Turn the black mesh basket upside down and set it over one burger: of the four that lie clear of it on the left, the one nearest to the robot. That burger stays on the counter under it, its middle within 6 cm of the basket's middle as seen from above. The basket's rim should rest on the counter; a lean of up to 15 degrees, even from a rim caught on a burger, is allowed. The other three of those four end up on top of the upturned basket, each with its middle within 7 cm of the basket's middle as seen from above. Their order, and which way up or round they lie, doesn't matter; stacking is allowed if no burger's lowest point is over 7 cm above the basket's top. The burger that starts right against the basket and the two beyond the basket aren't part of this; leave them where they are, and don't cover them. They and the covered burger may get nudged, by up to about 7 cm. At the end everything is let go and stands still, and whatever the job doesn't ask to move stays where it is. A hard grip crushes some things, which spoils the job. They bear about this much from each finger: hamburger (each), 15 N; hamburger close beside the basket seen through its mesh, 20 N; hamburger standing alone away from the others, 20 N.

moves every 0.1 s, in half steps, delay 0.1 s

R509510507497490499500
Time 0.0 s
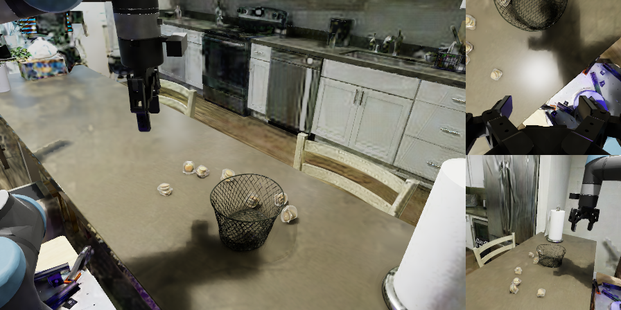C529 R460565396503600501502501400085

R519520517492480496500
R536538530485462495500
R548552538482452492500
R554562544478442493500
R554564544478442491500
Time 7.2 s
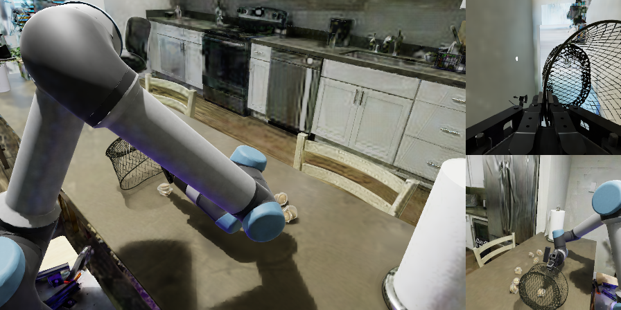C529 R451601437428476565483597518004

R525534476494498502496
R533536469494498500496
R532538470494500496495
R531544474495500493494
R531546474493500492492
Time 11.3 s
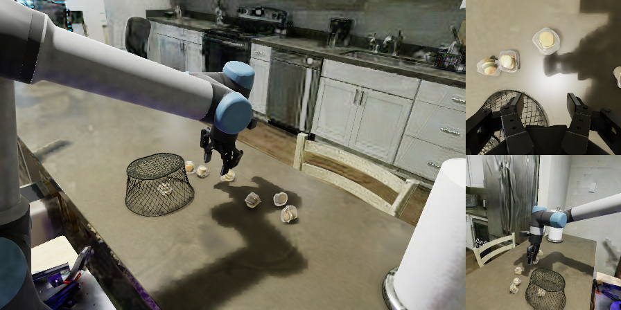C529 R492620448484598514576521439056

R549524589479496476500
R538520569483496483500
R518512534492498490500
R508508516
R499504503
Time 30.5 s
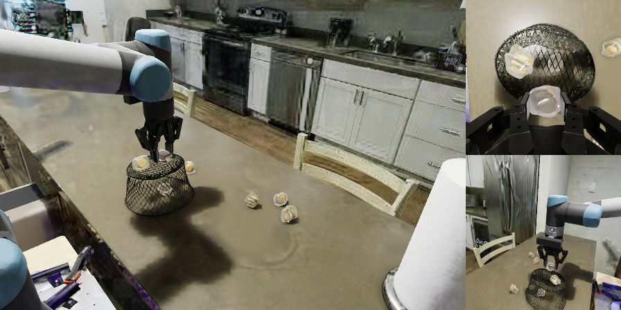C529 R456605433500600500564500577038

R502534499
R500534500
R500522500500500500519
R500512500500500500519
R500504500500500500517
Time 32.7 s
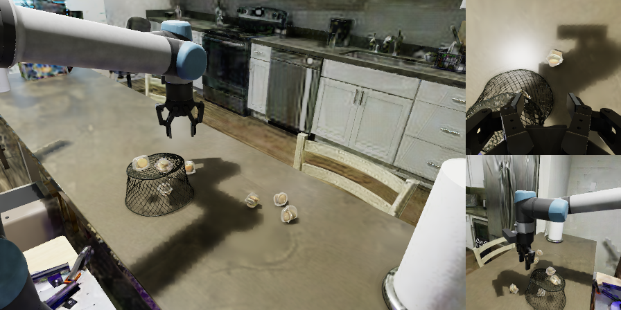C529 R465605463500600500598500522056

R517600564500528500500
R512578547502520499500
R508560535500514500500
R502528516500506500500
R499514509
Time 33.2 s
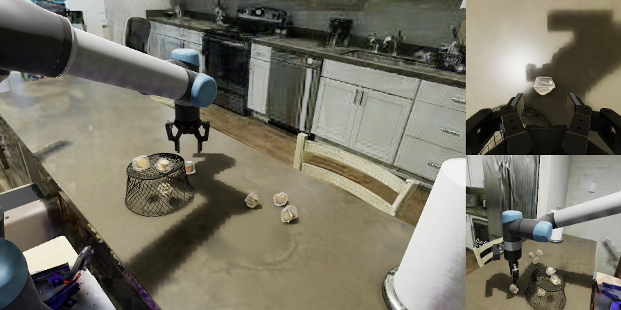C529 R468623474500600500600500504056

hold
R499498503
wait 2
R496524501
R496550499501502502500
R495570498
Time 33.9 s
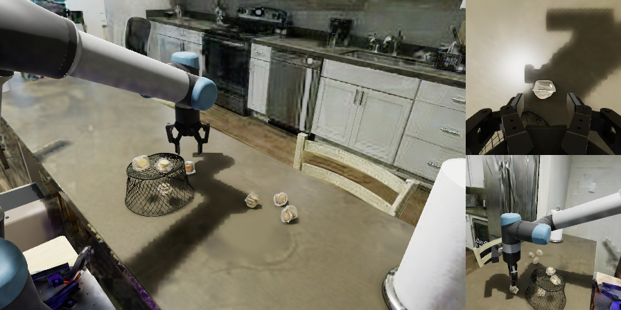C529 R467626475500600500600500504056

R497568499
R499544498500500500477
R499520498500500500477
R499504498500500500479
R499502498498500501495
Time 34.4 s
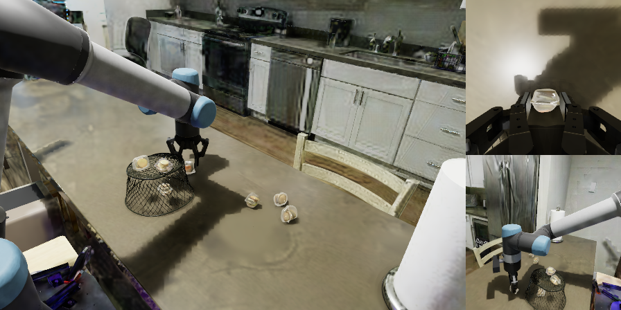C529 R467636474500600501600500503036

hold
hold
hold
hold
R500474500
R500446500
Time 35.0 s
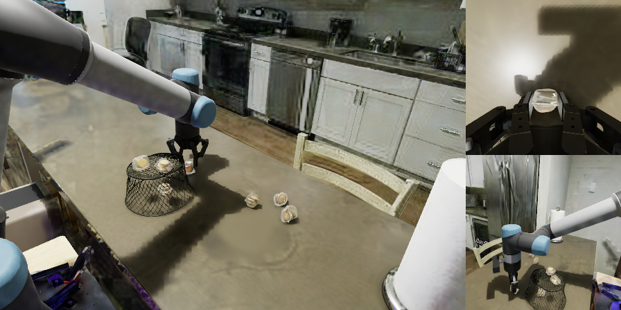C529 R467636474499600500600501503033

R493396486
R485366471
R477344453
R474346446
R461392416
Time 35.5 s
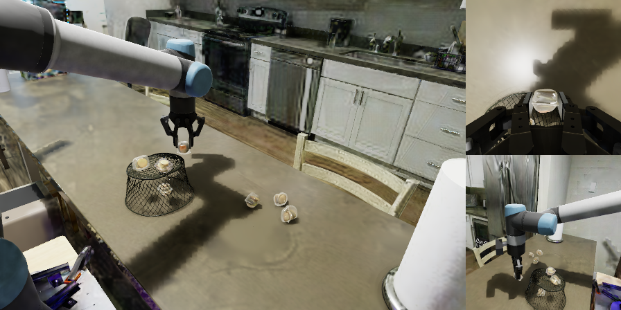C529 R464615470499600499600501503033

R450440395
R453490400
R464504424
R484508461
R493502481
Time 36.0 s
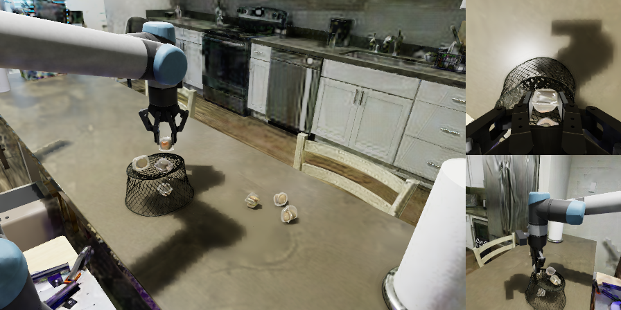C529 R455603451499600500600501503033

R501496497
hold
R502496499
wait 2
R502510499
R502526499
R500534500
R500534500
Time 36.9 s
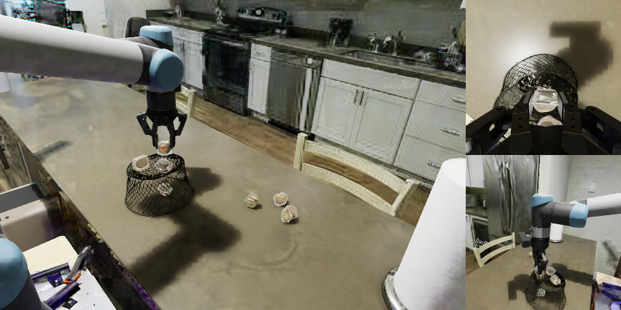C529 R454605448500600500600500503033

R500522500500500500524
R499512498500500500524
R499506498500500500521
R499504498500500500508
R500504500
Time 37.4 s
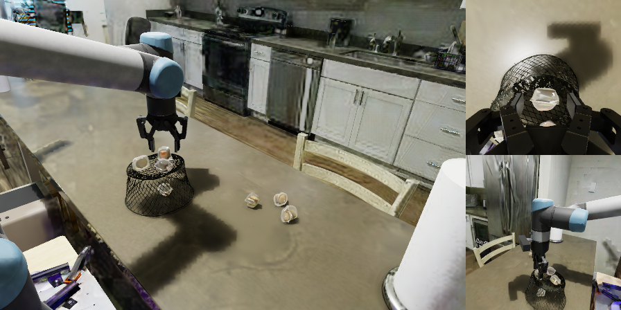C529 R454608448500600501600500503057

hold
hold
R498476501
R498450501
R500404500500500500528
R500378500500500500528
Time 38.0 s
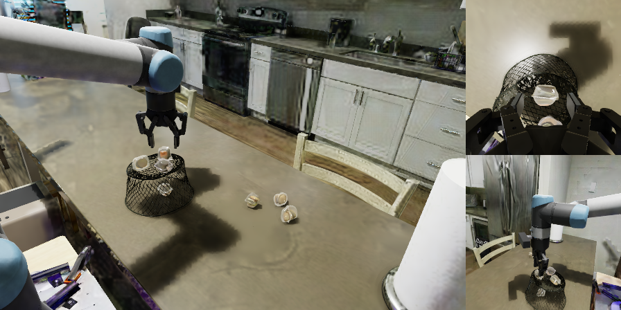C529 R454605448500600500600500503056

R501384502500500500526
R501410502502500499513
R501454502
R500476500
R498494501
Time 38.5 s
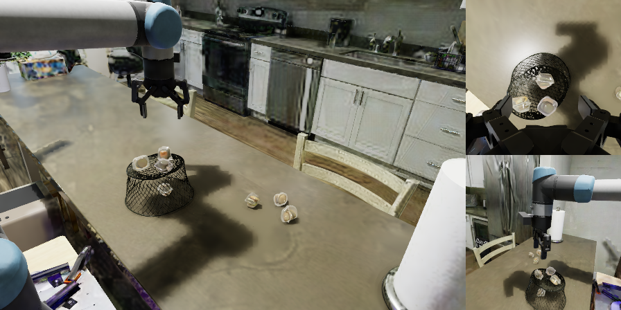C529 R454585448500600500600500503085

R498494501
R499496503
R500496500
R500496500
hold
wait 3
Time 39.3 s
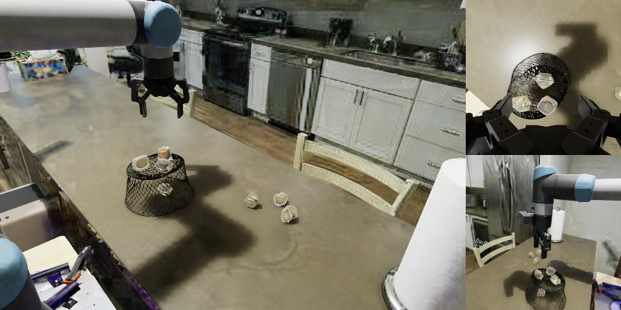C529 R454584448500600501600500503085

hold
hold
hold
hold
hold
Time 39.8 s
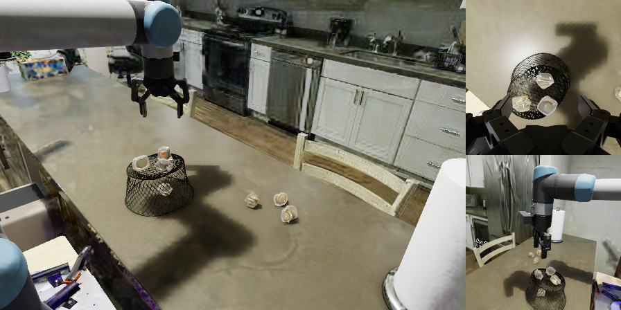C529 R454584448500600501600500503085

hold
hold
hold
hold
hold
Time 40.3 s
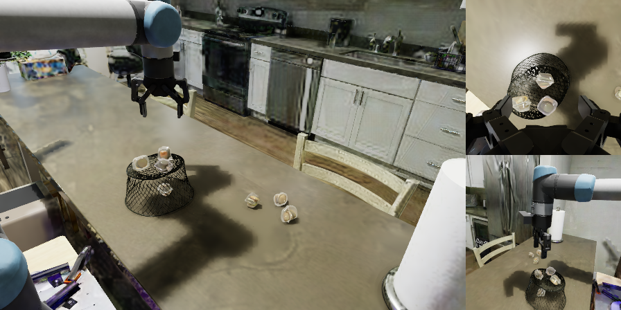C529 R454584448500600501600500503085

done
